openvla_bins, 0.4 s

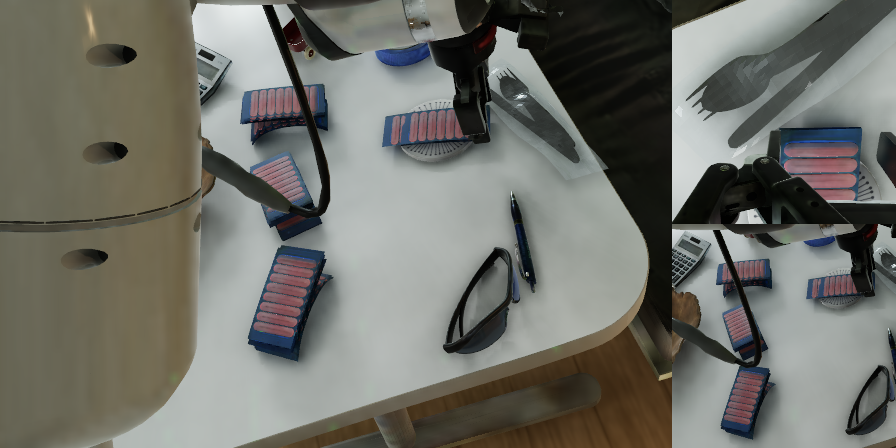R 186 -134 919, 34 58 74, -15 81 -56, 68. Camera 717, -25 -57 -78

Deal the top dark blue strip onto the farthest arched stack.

128 128 128 128 128 127 195
